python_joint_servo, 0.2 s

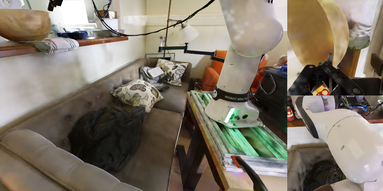R joints -26 30 25 -68 -17 138 -81, 850 -125 787, 66 -9 -75, -74 12 -67, 70. Camera 319 483 681, 10 -86 -50, -99 -12 0
arm.servo_j([-0.451, 0.524, 0.435, -1.192, -0.299, 2.406, -1.422])
arm.gripper.move(0.070)

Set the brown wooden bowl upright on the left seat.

arm.servo_j([-0.366, 0.728, 0.387, -0.966, -0.359, 2.433, -1.421])
